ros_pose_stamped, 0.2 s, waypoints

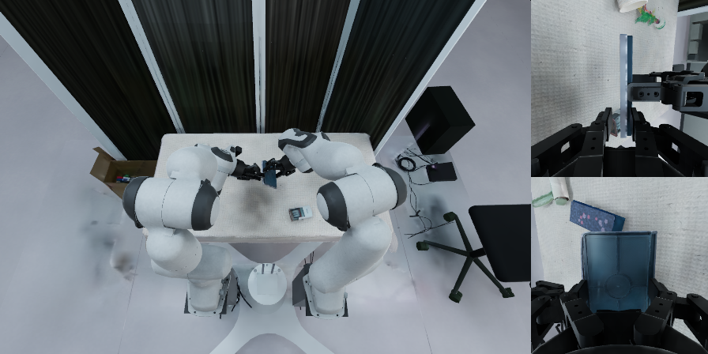R 445 -10 156, -4 62 -78, 4 -78 -62, 69. L 413 46 178, 5 -76 -64, 4 -64 77, 22. Camera -175 30 1255, 48 -1 -88, 2 -100 2
right_pose: {position: {x: 0.4446, y: -0.0096, z: 0.1558}, orientation: {x: -0.944, y: -0.027, z: 0.012, w: 0.330}}
right_gripper: {position: 0.0689}
left_pose: {position: {x: 0.4128, y: 0.0460, z: 0.1784}, orientation: {x: 0.906, y: 0.028, z: 0.013, w: 0.423}}
left_gripper: {position: 0.0217}

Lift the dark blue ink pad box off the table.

right_pose: {position: {x: 0.4457, y: -0.0095, z: 0.1557}, orientation: {x: -0.944, y: -0.028, z: 0.010, w: 0.329}}
right_gripper: {position: 0.0289}
left_pose: {position: {x: 0.4142, y: 0.0441, z: 0.1775}, orientation: {x: 0.906, y: 0.026, z: 0.011, w: 0.422}}
left_gripper: {position: 0.0218}
